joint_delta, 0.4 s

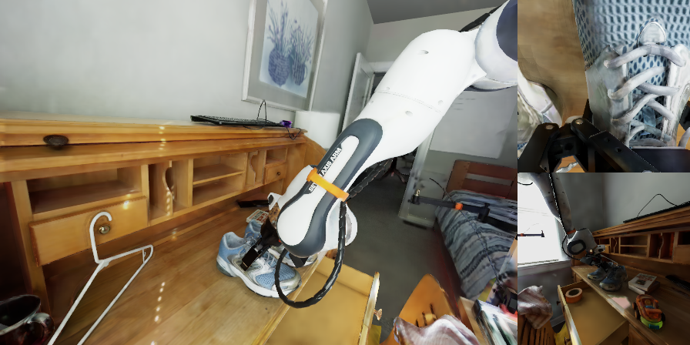R joints 1 33 6 -127 27 190 -25, 638 23 191, 46 2 -89, -2 100 1, 80. Camera 371 475 592, 50 -83 -25, -84 -54 10

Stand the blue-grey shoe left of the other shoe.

R493520509524492518489460
